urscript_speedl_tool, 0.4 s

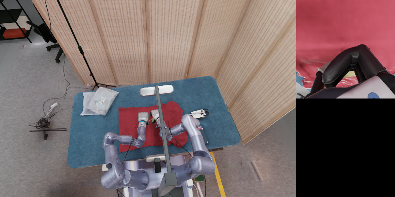R 4 1304 606, -42 90 -9, -21 -1 98, 47, tips -9 95 128, -20 138 143, -22 84 85, -39 81 76, -54 84 60. L -33 1310 593, 43 90 1, -2 0 100, 14, tips 2 102 112, 21 122 139, 25 83 89, 39 87 72, 55 88 60. Camera 1376, -2 85 53, 100 2 0

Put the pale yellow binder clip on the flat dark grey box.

speedl(in_tool([0.003, 0.000, 0.002, 0.00, 0.01, -0.02]), a=5) # right
rq_move(255) # right
set_thumb([0.003, 0.009, -0.013]) # right
set_index([-0.001, -0.021, -0.003]) # right
set_middle([0.000, 0.000, 0.000]) # right
set_ring([0.000, 0.000, 0.000]) # right
set_little([0.000, 0.000, 0.000]) # right
speedl(in_tool([0.001, 0.001, -0.002, -0.01, 0.00, 0.00]), a=5) # left
rq_move(255) # left
set_thumb([0.000, 0.000, 0.000]) # left
set_index([0.000, 0.000, 0.000]) # left
set_middle([0.000, 0.000, 0.000]) # left
set_ring([0.000, 0.000, 0.000]) # left
set_little([0.000, 0.000, 0.000]) # left
